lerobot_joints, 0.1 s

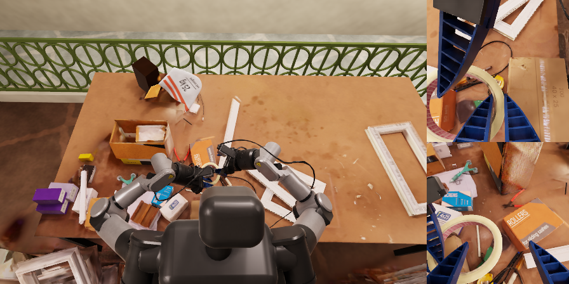R joints -43 -43 24 -110 108 -70 71, 425 -14 286, 28 69 -67, 93 -37 0, 78. L joints -40 51 -31 -118 -100 -71 -61, 335 20 254, 6 -66 -75, -100 -9 0, 13. Camera -98 21 1346, 52 -2 -86, -2 -100 1
{"right_j1.pos": -42.5, "right_j2.pos": -43.4, "right_j3.pos": 23.7, "right_j4.pos": -110.4, "right_j5.pos": 107.9, "right_j6.pos": -69.8, "right_j7.pos": 70.9, "right_grip.pos": 77, "left_j1.pos": -39.8, "left_j2.pos": 50.7, "left_j3.pos": -30.8, "left_j4.pos": -118.3, "left_j5.pos": -99.5, "left_j6.pos": -70.7, "left_j7.pos": -60.7, "left_grip.pos": 12}

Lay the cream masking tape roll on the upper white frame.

{"right_j1.pos": -43.1, "right_j2.pos": -43.8, "right_j3.pos": 26.0, "right_j4.pos": -109.6, "right_j5.pos": 108.1, "right_j6.pos": -67.6, "right_j7.pos": 71.0, "right_grip.pos": 64, "left_j1.pos": -39.8, "left_j2.pos": 50.7, "left_j3.pos": -30.8, "left_j4.pos": -118.3, "left_j5.pos": -99.5, "left_j6.pos": -70.7, "left_j7.pos": -60.7, "left_grip.pos": 0}
